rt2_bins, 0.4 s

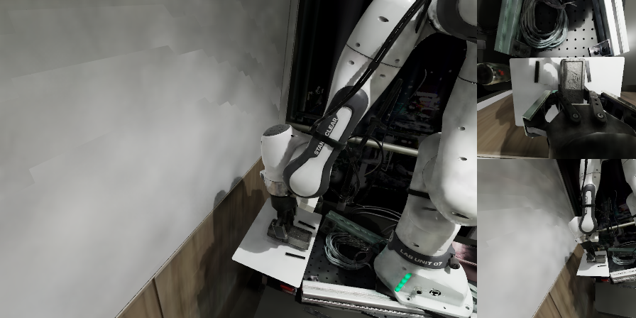R 318 30 79, -20 0 -98, -1 100 1, 51. Camera 192 615 717, 38 -75 -54, -89 -45 0

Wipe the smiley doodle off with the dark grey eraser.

0 128 128 119 128 128 128 223
